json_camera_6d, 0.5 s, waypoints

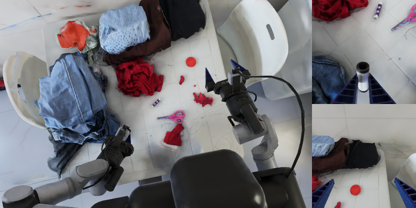R 246 -148 1029, -30 -85 44, 95 -31 5, 103. L -126 133 1167, 28 -46 84, 89 45 -5, 19. Camera 1248, 0 -15 -99
{"right": {"position": [0.246, -0.148, 1.029], "rotation": [-0.092, -0.434, -0.896, 0.949, -0.310, 0.053], "gripper": 0.103}, "left": {"position": [-0.126, 0.133, 1.167], "rotation": [0.356, -0.765, -0.537, 0.892, 0.449, -0.050], "gripper": 0.019}}

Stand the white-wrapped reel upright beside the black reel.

{"right": {"position": [0.246, -0.148, 1.029], "rotation": [-0.092, -0.434, -0.896, 0.949, -0.310, 0.053], "gripper": 0.103}, "left": {"position": [-0.136, 0.219, 1.159], "rotation": [0.156, -0.544, -0.825, 0.947, 0.319, -0.031], "gripper": 0.005}}
